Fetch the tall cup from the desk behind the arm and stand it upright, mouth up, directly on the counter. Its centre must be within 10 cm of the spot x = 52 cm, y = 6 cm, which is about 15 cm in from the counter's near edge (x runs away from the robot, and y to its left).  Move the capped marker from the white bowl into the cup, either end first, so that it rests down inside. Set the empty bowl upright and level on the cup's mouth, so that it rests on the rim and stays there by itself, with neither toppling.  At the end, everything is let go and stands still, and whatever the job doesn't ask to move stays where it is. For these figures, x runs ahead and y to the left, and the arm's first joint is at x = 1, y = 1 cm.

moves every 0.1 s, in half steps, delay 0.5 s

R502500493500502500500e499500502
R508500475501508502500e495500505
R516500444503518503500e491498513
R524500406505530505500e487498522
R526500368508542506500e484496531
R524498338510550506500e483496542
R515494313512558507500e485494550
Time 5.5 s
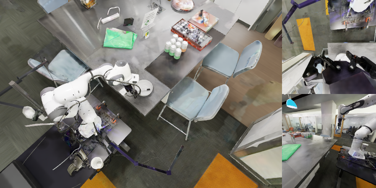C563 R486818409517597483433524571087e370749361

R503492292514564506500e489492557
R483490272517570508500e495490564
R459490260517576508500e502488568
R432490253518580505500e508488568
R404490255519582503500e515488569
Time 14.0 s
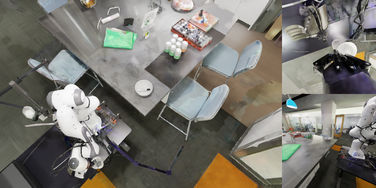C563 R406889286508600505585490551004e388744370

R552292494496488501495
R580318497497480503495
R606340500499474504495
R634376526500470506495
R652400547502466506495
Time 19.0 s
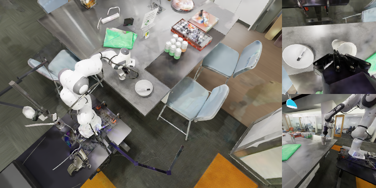C563 R463854487491599509435487575004e395744397

R499502496
R497502497
R498502499
R496502499
R496502499
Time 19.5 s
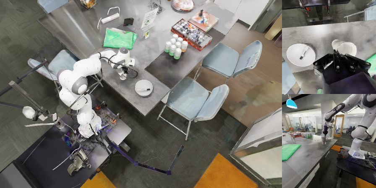C563 R465853486494599508436490576004e394744397

R498502499
hold
hold
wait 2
R500518500
R500534500
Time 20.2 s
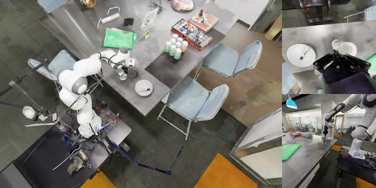C563 R464853486493599508436490576004e394744397

R501538502
R504538505
R504534507
R505530509
R505522509
R505516509
R506510507503504495495
R506506507503504495495
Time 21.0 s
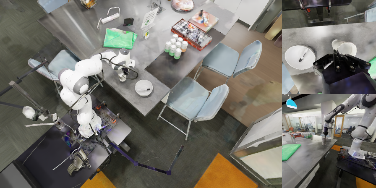C563 R464857485492599506435490575004e396744398

R506506507
R504506507
R503506503
R502504501
hold
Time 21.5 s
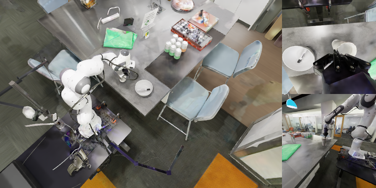C563 R464860485491599507435489575004e398744398

hold
hold
hold
hold
R498498501500498500532
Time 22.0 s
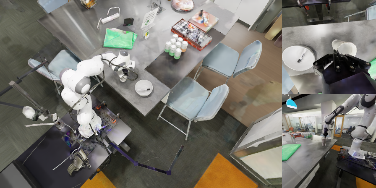C563 R464860486493599508436490576004e398744398

R498498501500498500532
R505470496500500500531
R510444491499502502522
R552430471495514504514
R590426450491524507505
R629456433486536510500
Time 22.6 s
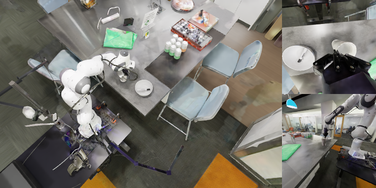C563 R464860486494599508436490576014e398744398

R654488425485544514500
R661522429486548518492
R663544437487548522492
R663562443488548524494
R660572448488548526500
